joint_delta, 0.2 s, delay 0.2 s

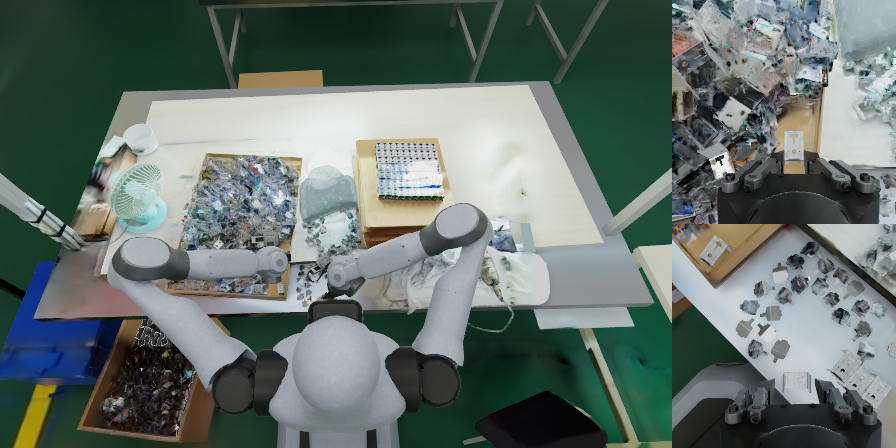R joints -130 -71 83 119 149 -26 39, 324 11 49, 11 13 -98, 70 -71 -1, 46. L joints 123 47 -68 -120 -147 -4 -50, 483 192 74, 50 3 -87, 6 -100 0, 21. Camera -135 -1 1319, 52 -1 -86, -3 -100 -1

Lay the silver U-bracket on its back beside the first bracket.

R500601490555377521425508 L469413490485487556552479
